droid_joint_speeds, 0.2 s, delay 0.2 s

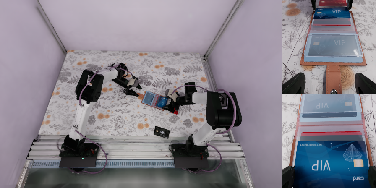R joints 0 99 39 -13 -44 -63, 297 -194 25, 23 69 -69, 93 -35 -3, 84. L joints -23 141 101 -45 64 84, 370 -14 37, -31 -84 -44, -94 34 1, 59. Camera -110 4 850, 49 -4 -87, 0 -100 4

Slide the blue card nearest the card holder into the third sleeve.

[0.00, 0.00, 0.00, 0.00, 0.00, 0.00, 0.00, 0.00, 0.00, 0.00, 0.00, 0.00, 0.00, 0.38]
